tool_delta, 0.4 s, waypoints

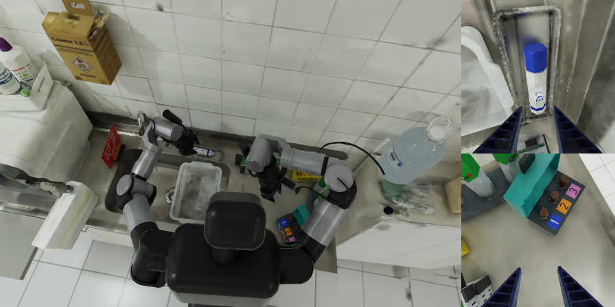R 201 1073 367, 39 88 -26, -56 0 -83, 45. L -150 1174 648, 31 93 21, 21 -28 94, 39. Camera 1239, 1 88 47, 100 -1 0

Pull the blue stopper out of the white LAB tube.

R500500500500500500499 L497499548505500498501
